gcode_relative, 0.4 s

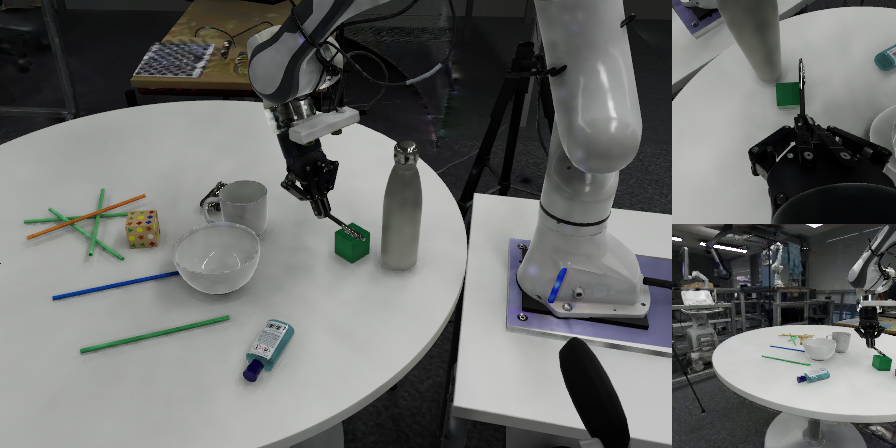R 439 -40 78, -38 28 -88, 59 81 0, 7. Camera 176 972 775, 19 -80 -57, -97 -23 0

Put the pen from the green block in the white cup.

G91 G1 X40.0 Y-7.2 Z45.6 A-10.6 B-9.8 C-3.6 S0.0
